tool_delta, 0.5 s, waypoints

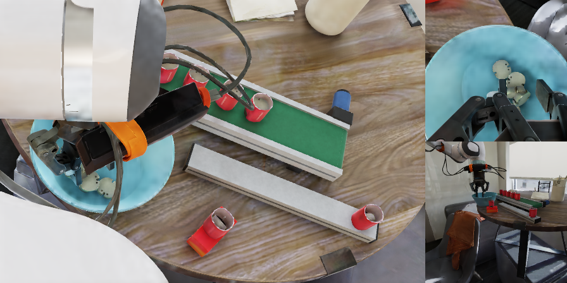R 61 651 285, 16 96 -21, -83 2 -56, 42. Camera 711, 28 85 45, 95 -31 0

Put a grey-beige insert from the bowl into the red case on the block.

R499500505500501497500
